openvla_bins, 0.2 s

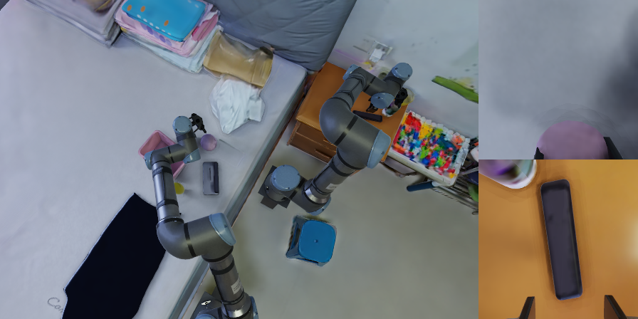R 658 -273 1472, 0 27 96, -33 91 -25, 58. L -277 -121 1483, -15 6 99, 57 82 3, 47. Camera 1445, 0 -27 -96

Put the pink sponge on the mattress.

128 128 128 128 128 128 168 128 129 132 128 128 128 44
